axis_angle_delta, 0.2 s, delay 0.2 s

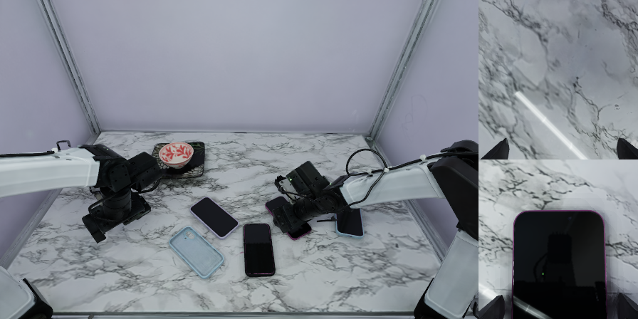R 309 -157 15, 44 25 -86, 50 -87 0, 89. L 228 296 75, 18 28 -94, 72 -69 -7, 89. Camera -180 -1 645, 76 -1 -65, 0 -100 1

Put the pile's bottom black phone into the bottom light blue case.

right gripper: 9.0
left position: 0.9 0.2 1.4; rotation: -0.46 -0.88 -0.14 3.6; gripper: 9.0
